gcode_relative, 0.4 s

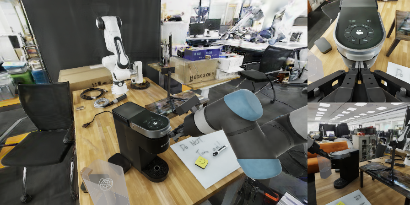R 453 98 300, 69 10 -71, 14 -99 0, 1. Camera 156 415 682, 68 -54 -49, -63 -77 -3

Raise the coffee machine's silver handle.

G91 G1 X2.5 Y0.5 Z19.4 A-0.4 B1.2 C0.0 S0.3
